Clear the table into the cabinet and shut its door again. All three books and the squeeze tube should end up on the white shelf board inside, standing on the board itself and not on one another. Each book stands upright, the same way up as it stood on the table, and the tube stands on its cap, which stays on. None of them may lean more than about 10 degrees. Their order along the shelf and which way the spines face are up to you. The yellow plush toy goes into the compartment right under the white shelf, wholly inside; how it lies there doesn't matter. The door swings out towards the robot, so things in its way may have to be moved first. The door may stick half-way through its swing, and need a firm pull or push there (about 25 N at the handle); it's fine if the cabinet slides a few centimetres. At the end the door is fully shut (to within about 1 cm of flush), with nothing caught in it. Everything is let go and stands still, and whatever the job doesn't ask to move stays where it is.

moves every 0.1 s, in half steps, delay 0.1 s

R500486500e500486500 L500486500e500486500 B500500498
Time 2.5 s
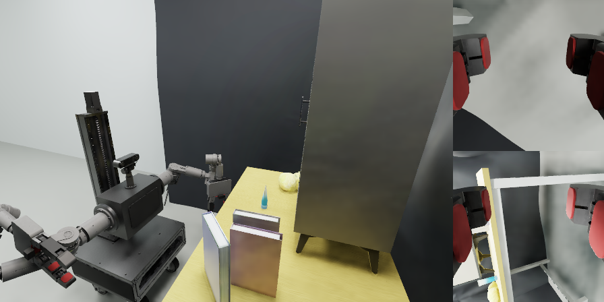C520 R350686411585538464466593516106e252694406 L486760604497600499408496460106e476696652 E500502

R498476496e498470501 L497474499e500472500
R498470496e499464503 L497468499e500466500
R498470496e499464503 L496468500e498466501
R499480498e501474502 L496478500e498476501
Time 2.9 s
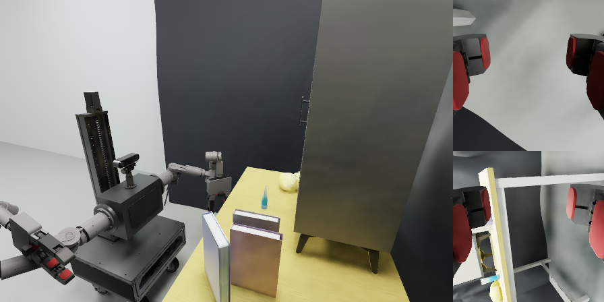C520 R349682411585538464466593516106e252690406 L487756603497600498408497460106e476692651 E500502

R499494498e501488502 L497492499e498490501
R498502496e501496502 Le497498499
R498504496e500498500 Le498500501
R498504496e501498502 Le498500501
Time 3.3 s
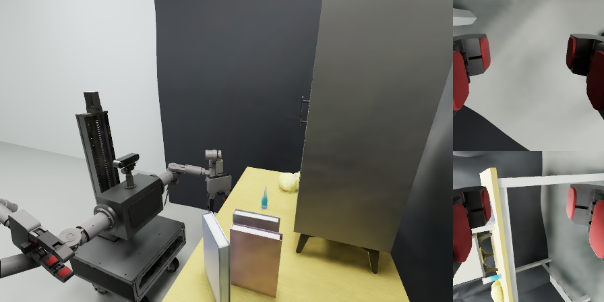C520 R349679411585538464466593516106e252687406 L487753604497600498408497460106e476689651 E500502

R498504496e499498503 Le498500501
R499504498
hold
hold
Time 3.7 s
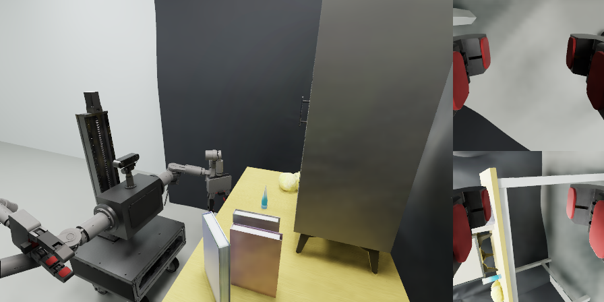C520 R349679411585538464466593516106e252686406 L487753604497600499408497460106e476689651 E500502

hold
R500486500e500486500 L500486500e500486500
R500472500e500472500 L500472500e500472500
R501466497e500466500 L500466500e500466500
R502468499e500466500 L500466500e500462504
R500464500e498462501 L500462500e501462502
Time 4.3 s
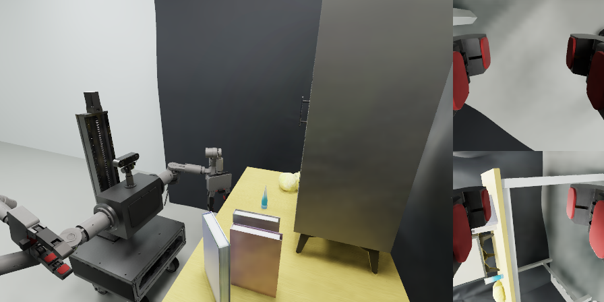C520 R349674411585538464466592516106e252682406 L487748604497600499408496460106e476684651 E500502

R500464500e498464501 L500464500e500464500
R500462500e500462500 L500464500e500464500
R500466500e500464500 L500466500e501464502
R500464500e500462500 L500462500e501462502
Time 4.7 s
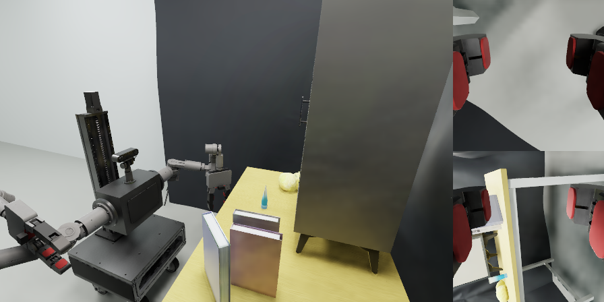C520 R349667411585538464466592516106e252675406 L486741604497600499408496460106e476677651 E500502

R500464500e500464500 L500464500e500464500
R500464500e500464500 L500464500e500464500
R500466500e498464501 L500466500e500462504
R500464500e498462501 L500462500e501462502
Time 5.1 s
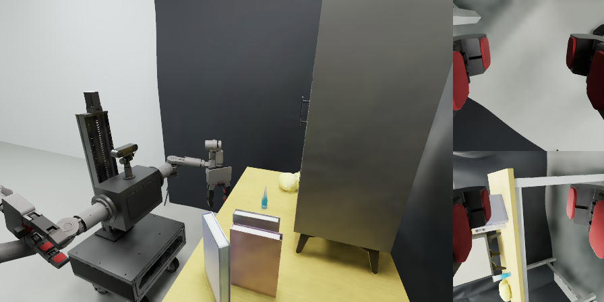C520 R349660411585538464466592516106e252668406 L487734604497600499408496460106e476670651 E500502

R500464500e500464500 L500464500e500464500
R500466500e498464501 L500466500e500460504
R500464500e498462501 L500464500e500460504
R500464500e500462500 L500464500e500464500
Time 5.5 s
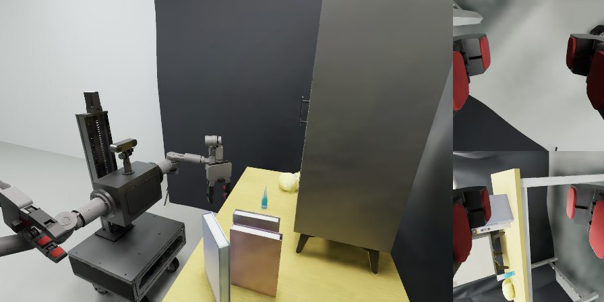C520 R349653411585538464466592516106e252661406 L486726603497600499408496461106e476663651 E500502

R500464500e500462500 L500464500e500464500
R500466500e498464501 L500464500e501462502
R500462500e498462501 L500462500e501462502
R500464500e500462500 L500464500e500464500
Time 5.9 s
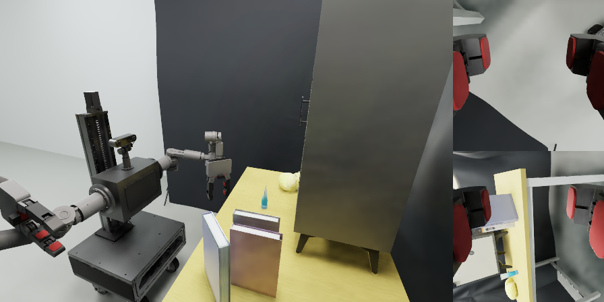C520 R349646411585538464466592516106e252654406 L486719604497600499408496461106e476656651 E500502

R500466500e498464501 L500466500e500462504
R500462500e498462501 L500464500e500460504
R500464500e498462501 L500464500e501462502
R500464500e500464500 L500464500e500464500
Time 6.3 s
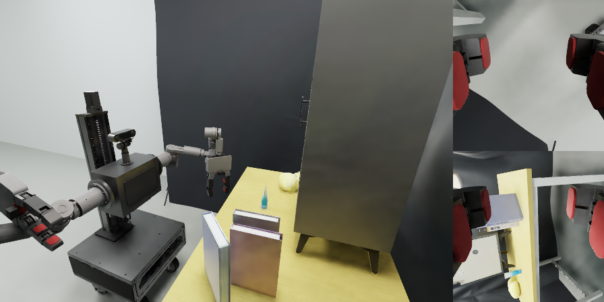C520 R349638411585538464466592516106e252647406 L486713603496600499408496461106e476649651 E500502

R500466500e500464500 L500466500e500462504
R500464500e500462500 L500462500e501460502
R500464500e498462501 L500462500e500464500
R500464500e498464501 L500464500e500464500
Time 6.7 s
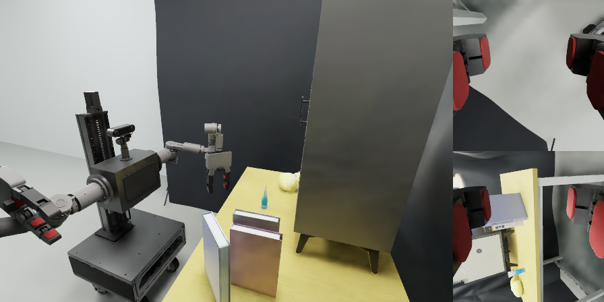C520 R349631411585538463466592516106e252639406 L486705603496600499408496461106e476641651 E500502

R501464502e500462500 L500464500e500464500
R500466500e500464500 L500466500e501466502
R500464500e500462500 L500464500e501464502
R500464500e498464501 L500464500e500464500
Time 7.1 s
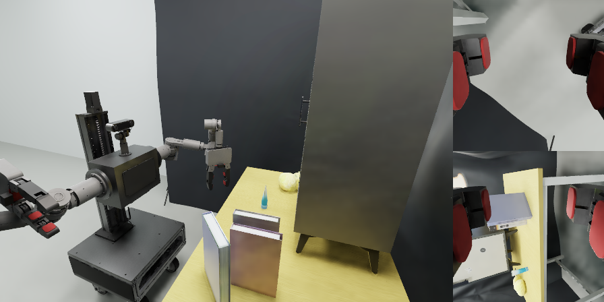C520 R349625411585538464466592516106e252633406 L486699603497600499408496461106e476635651 E500502

R500466500e498464501 L498466501e500462504
R500462500e498462501 L500462500e500460504
R500464500e500462500 L500464500e500464500
R500464500e500464500 L500464500e500466500
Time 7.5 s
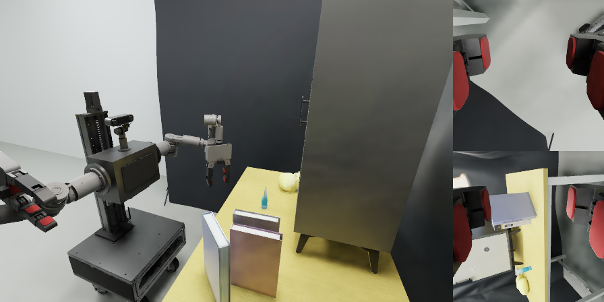C520 R349617411585538464466592516106e252626406 L486691603496600499408496461106e476627651 E500502

R500466500e498464501 L500466500e501464502
R500464500e498462501 L500464500e501462502
R500464500e500462500 L501464502e500464500
R500466500e498464501 L501466502e500462504
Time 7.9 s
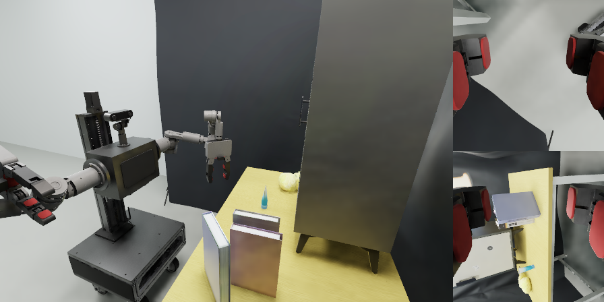C520 R349611411585538464466592516106e252619406 L486685604496600499408496461106e476621651 E500502

R500464500e498462501 L500462500e501460502
R500464500e500462500 L499464498e500464500
R500464500e500462500 L500464500e500464500
R500466500e498464501 L500464500e501464502
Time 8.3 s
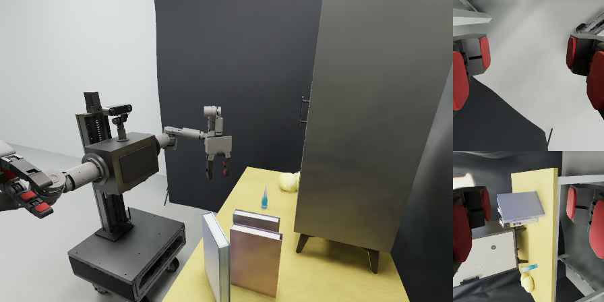C520 R349604411585538464466592516106e252612406 L486678604497600499408496461106e476615651 E500502

R501462502e498462501 L500462500e501462502
R500464500e498462501 L501464502e501464502
R500466500e499464498 L500466500e500462504
R500464500e498462501 L500464500e501462502
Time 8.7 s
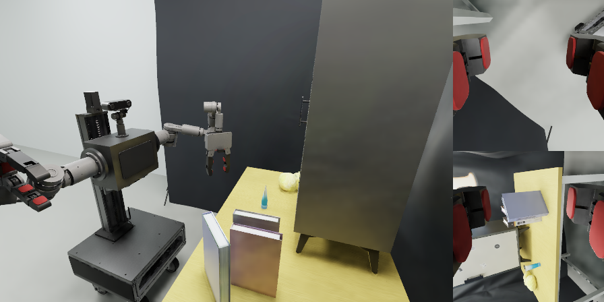C520 R349596411585538464466592516106e252605406 L487670604497600499408496461106e476607651 E500502

R500464500e498464501 L500464500e500464500
R500466500e498464501 L498466501e500462504
R500462500e499462498 L500462500e500460504
R500464500e500462500 L500464500e500464500
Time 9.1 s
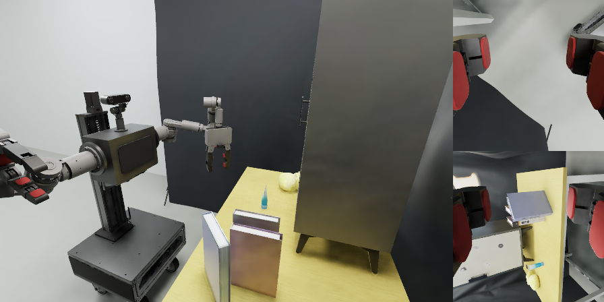C520 R349589411585538464466592516106e252598406 L486663603497600499408496461106e476600651 E500502

R500464500e500464500 L500464500e500464500
R500466500e498464501 L500466500e501464502
R500464500e498462501 L500462500e501462502
R500464500e500464500 L500464500e500464500
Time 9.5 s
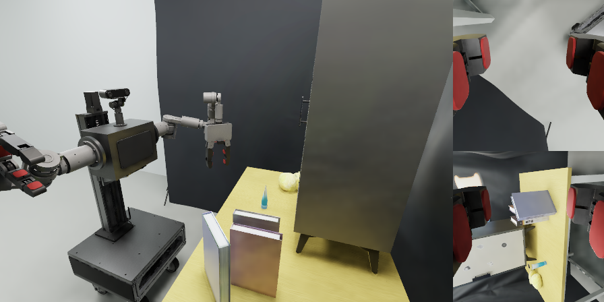C520 R349583411585538464466593516106e252591406 L486657603497600499408496461106e476593651 E500502

R500478500e498476501 L500478500e500474504
R500490500e498488501 L500488500e500486504
Re500498500 Le501498502
Re500498500 Le501498502
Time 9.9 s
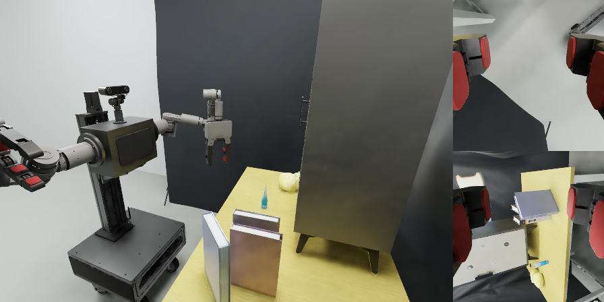C520 R349579411585538464466593516106e252586406 L487653603497600498408496461106e476588651 E500502

Re498498501 Le501498502
Re498498501 Le501498502
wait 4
R500484500e500484500 L500486500e500486500
R500470500e500470500 L500472500e500472500
R500464500e500464500 L500464500e500464500
R501464502e500464500 L500464500e500464500
R500464500e500464500 L500464500e500464500
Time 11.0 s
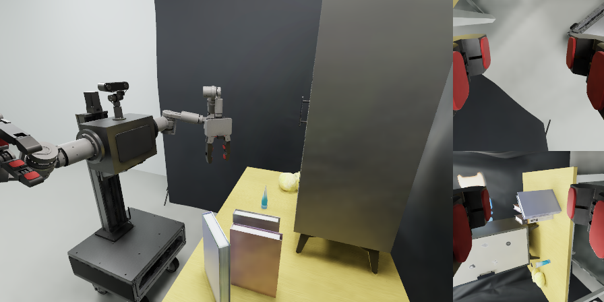C520 R349573411585538464466592516106e252582406 L486647603497600499408496461106e476584651 E500502

R500464500e500464500 L500464500e500464500
R500464500e500464500 L500464500e500464500
R500464500e500464500 L500464500e500464500
R500464500e500464500 L500464500e500464500
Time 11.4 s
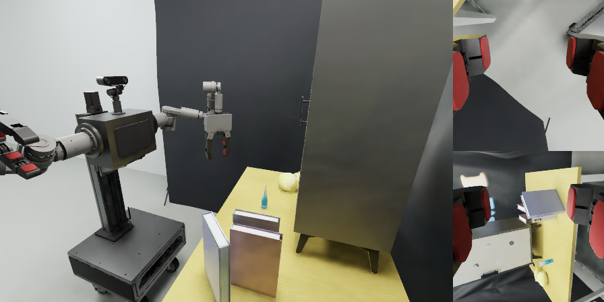C520 R349567411585538464466593516106e252575406 L486641603497600499408496461106e476578651 E500502

R500464500e500464500 L500464500e500464500
R500464500e500464500 L500464500e500464500
R500464500e500464500 L500464500e500464500
R500464500e500464500 L500464500e500464500
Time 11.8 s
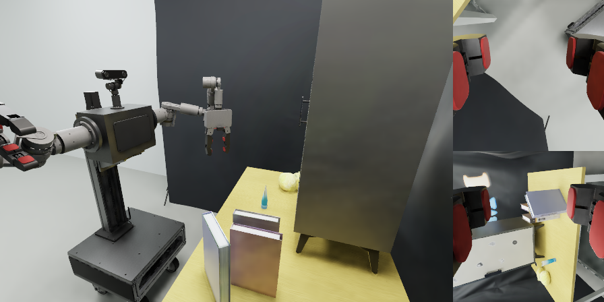C520 R349559411585538464466593516106e252567406 L486633603496600499408496461106e476570651 E500502

R500464500e500464500 L500464500e500464500
R500464500e500464500 L500464500e500464500
R500464500e500464500 L500464500e500464500
R500464500e500464500 L500464500e500464500
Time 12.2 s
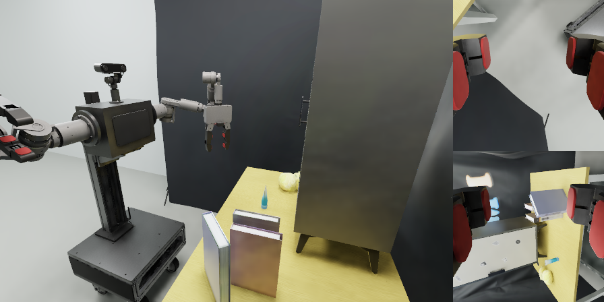C520 R349552411585538464466593516106e252560406 L486627603496600499408496461106e476563651 E500502

R501464502e500464500 L500464500e500464500
R500466500e500466500 L500466500e500460504
R500464500e500464500 L500464500e499460503
R500464500e500464500 L500464500e500464500
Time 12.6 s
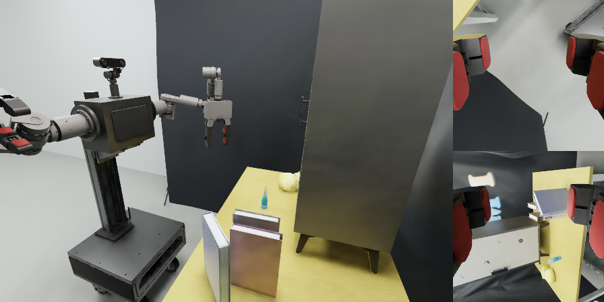C520 R349545411585538464466592516106e252554406 L486620604496600499408496460106e476556651 E500502

R500464500e500464500 L500464500e500464500
R500464500e500464500 L500464500e500464500
R500464500e500464500 L500464500e500464500
R500464500e500464500 L500462500e500464500
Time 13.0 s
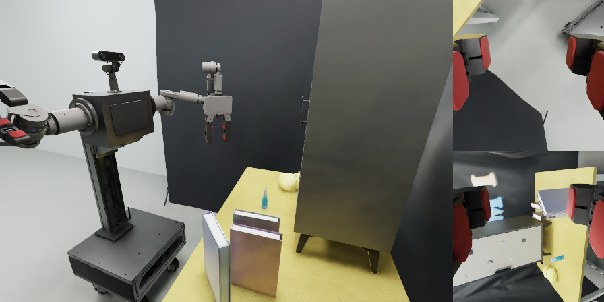C520 R349538411585538464466592516106e252547406 L486612604497600499408496460106e476549651 E500502

R500464500e500464500 L500464500e500464500
R500464500e500464500 L500464500e500464500
R500476500e500476500 L500476500e500476500
R500490500e500490500 L500490500e500490500
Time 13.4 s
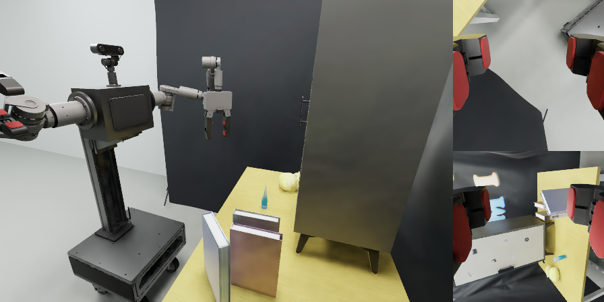C520 R349532411585538464466593516106e252540406 L486606604497600499408496461106e476542651 E500502

Re500498500 Le500498500
Re500498500 Le500498500
Re500498500 Le500498500
Re500500500 Le500498500
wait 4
E500658
E500658
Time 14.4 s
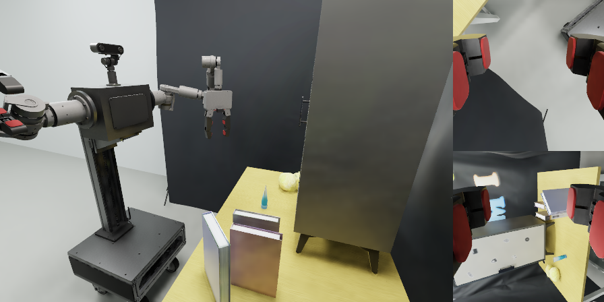C520 R349531411585538464466592516106e252539406 L486605603497600499408496461106e476542651 E500506

E500616
E500546
E500508
hold
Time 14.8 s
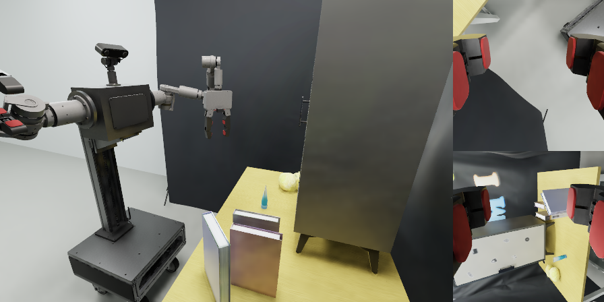C520 R349531411585538464466592516106e252539406 L486605603497600499408496461106e476542651 E500534

hold
B503504501
B505508502
B508512502
B510516503
B511517503
B511518503
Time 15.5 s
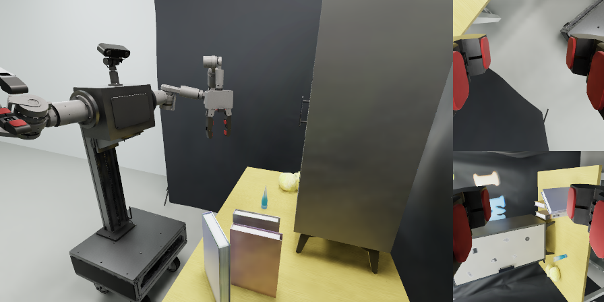C520 R352531413585538464466592516106e255539408 L489605605497600499408496461106e478542653 E500534

B511518503
B511518503
B512518503
B512517504
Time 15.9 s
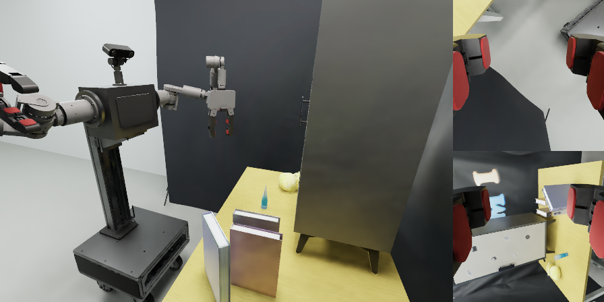C520 R356531415585538464466592516106e259539410 L492605609497600499408496460106e481542656 E500534

B512517504
B511517504
B511518504
B511518504
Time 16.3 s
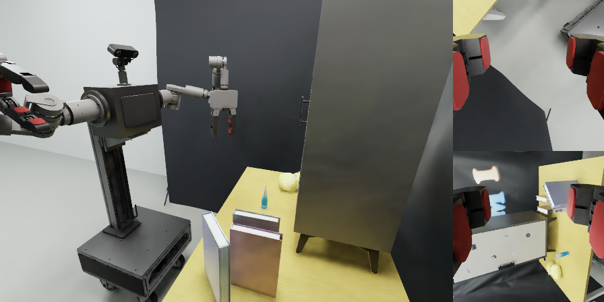C520 R361531418586538465465592516106e264539412 L496605612497600499409496460106e485542660 E500534

B512518504
B512518503
B512518503
B511518504
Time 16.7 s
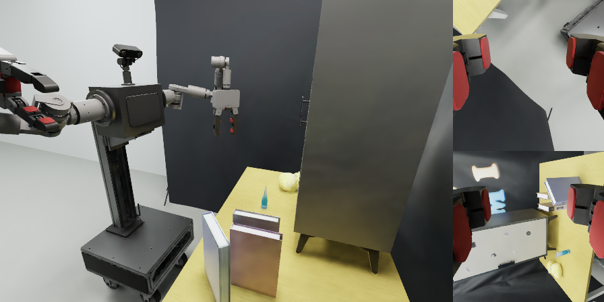C520 R367531422586538465465592516106e270539415 L500605617497600498409496459106e489542664 E500534

B511518504
B511517504
B511517504
B512517504
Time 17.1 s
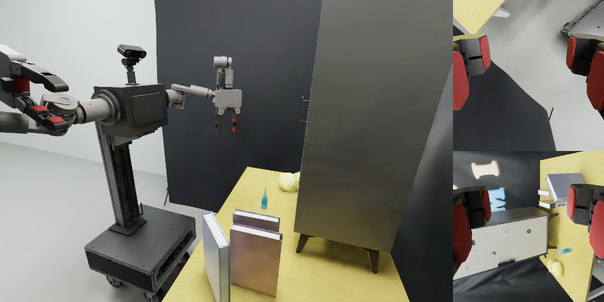C520 R372531425586538466465592515106e274539418 L504605621497600498409496458106e492542668 E500534

B512518503
B512518503
B512518503
B511518504
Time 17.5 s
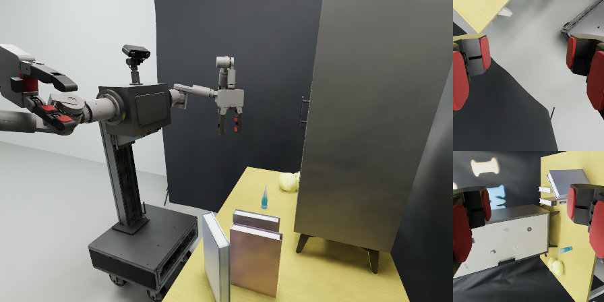C520 R376531428586538466465592515106e279539420 L507605624497600498409496458106e496542672 E500534

B511518504
B511517504
B511517504
B512517503
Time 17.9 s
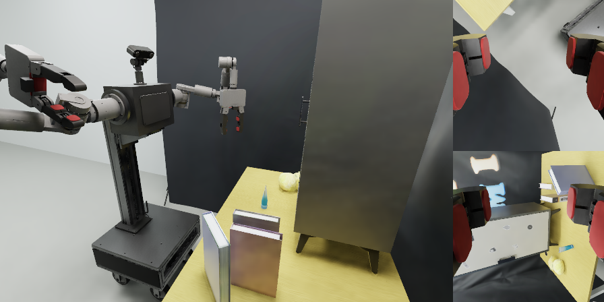C520 R381531431586538467465592515106e284539423 L511605629497600498410496457106e499542676 E500534

B512518503
B512518504
B512518504
B511518504
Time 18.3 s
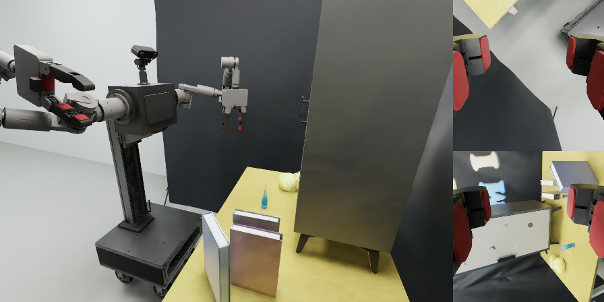C520 R386531434587538467465592515106e289539425 L514605632497600498410496457106e502542679 E500534

B511518504
B511517503
B511517503
B512517503
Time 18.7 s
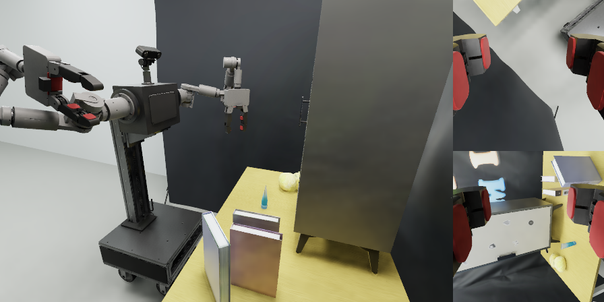C520 R391531437587538468465592515106e294539428 L518605636497600498410496456106e506542684 E500534

B512518504
B512518504
B512518504
B511518504
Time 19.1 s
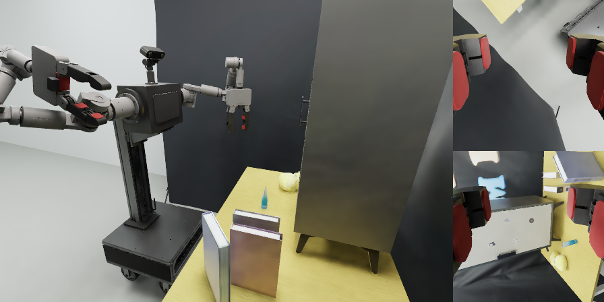C520 R396531441587538469465592514106e299539430 L522605640497600498411496456106e509542688 E500534

B511518504
B511518504
B512517503
B512517503
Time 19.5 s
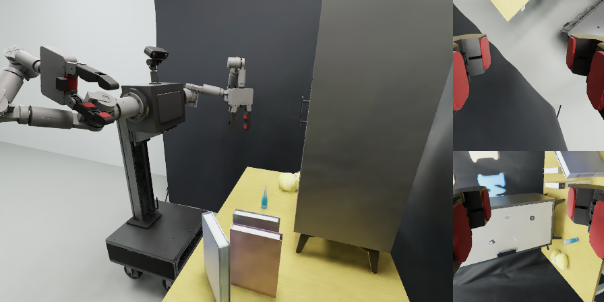C520 R401531444587538469465592514106e304539433 L525605645497600498411496455106e512542692 E500534

B512517503
B511518504
B511518504
B511518504
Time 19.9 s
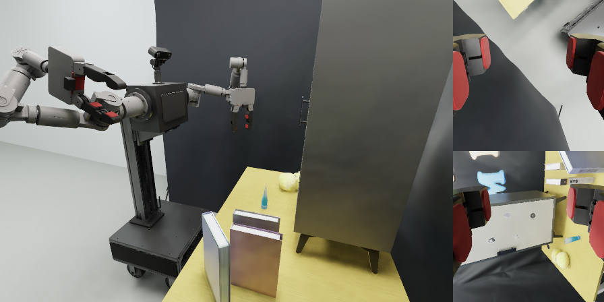C520 R406531447587538470465592514106e309539436 L529605648497600498411496454106e516542695 E500534

B512518504
B512517504
B512517503
B512517503
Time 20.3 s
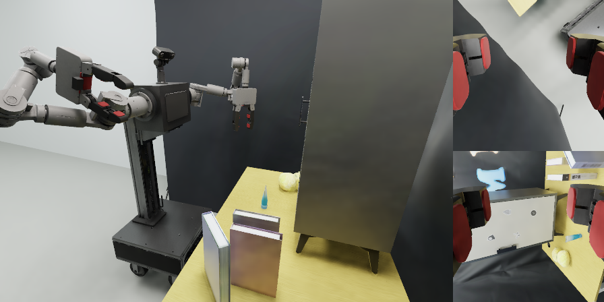C520 R410531450588538470464592514106e314539438 L533605653497600498411496454106e519542700 E500534

B511518504
B511518504
B511518504
B512518504
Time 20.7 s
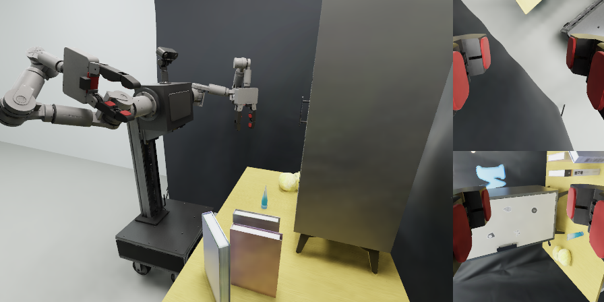C520 R415531453588538471464592513106e318539441 L536605656497600498412496453106e522542703 E500534

B512517504
B512517503
B509513502
B506509502
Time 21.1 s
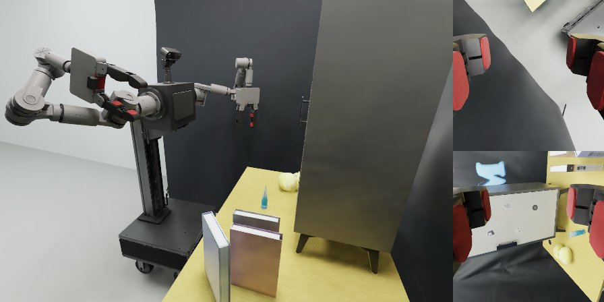C520 R419531457588538471464592513106e323539444 L539605660497600498412496453106e525542707 E500534

B504506501
hold
hold
hold
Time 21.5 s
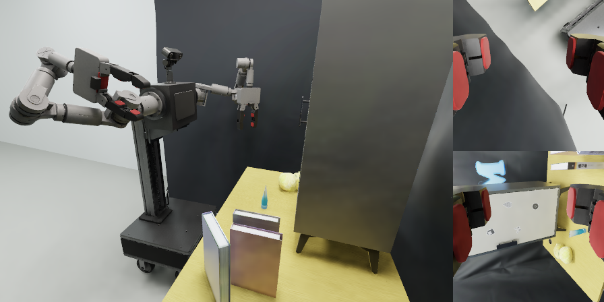C520 R422531458588538472464592513106e325539445 L541605662497600498412496453106e526542709 E500534

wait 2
R508498499502498499500 L502506493498502501500
R516498497506494500500 L503514484496502501500
R535498493512488498500 L503530465490504501500
R553498489516484499500e526540469 L506542446485506501500
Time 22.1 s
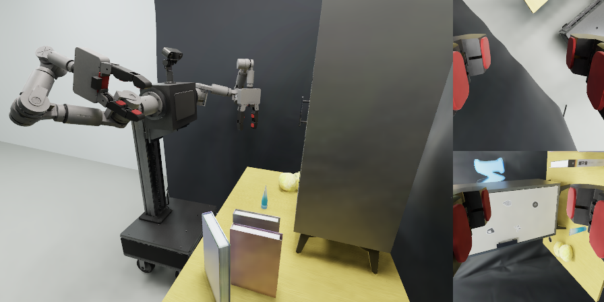C520 R423531458588539473464592514106e326540444 L541606661496600497412495454106e527542709 E500534

R579500485522476497500e545554456 L510556421482508502500
R599498483527472493500 L512564401475510502500
R618504483529468493500 L514562386471510501500
R629510481529468491500 L516556381471510501500
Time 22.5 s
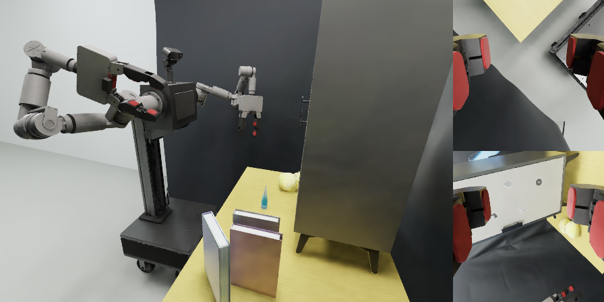C520 R442531455592538498463590523106e338552433 L543619643495598481409487461106e526555708 E500534

R634516486524470488500 L516548375470512499500
R635516490517474488500 L516544373470512499500
R633518497510478486500 L515540371470512497500
R635518501506482486500e589570495 L515536371469512495500
